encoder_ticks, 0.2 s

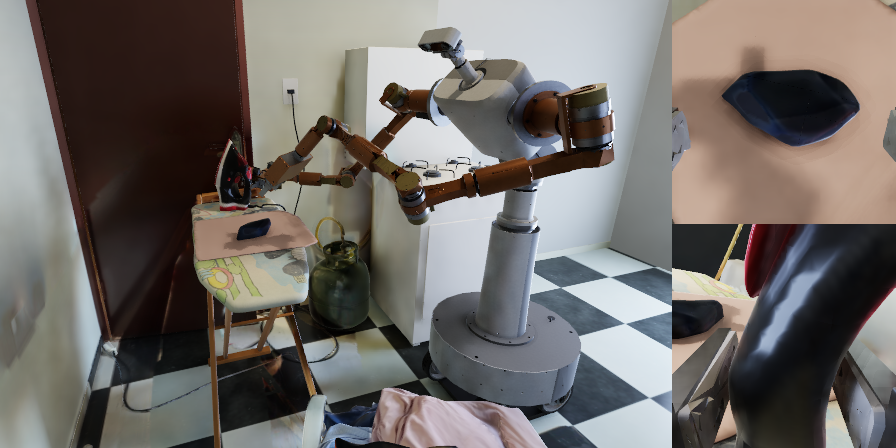R joints 163 -56 -52 -50 98 88 -106, 632 -484 105, 53 85 1, 81 -52 28, 29. L joints -29 101 -31 -58 -32 71 -34, 608 -173 163, 49 -46 -74, -68 -73 1, 68. Camera 849 1082 507, -32 -88 -34, -94 35 0
3900,1407,1452,1478,3165,3054,846,29,1722,3192,1698,1389,1681,2857,1666,68

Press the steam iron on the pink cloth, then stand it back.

3898,1410,1447,1470,3156,3049,876,0,1721,3193,1698,1387,1681,2857,1666,67
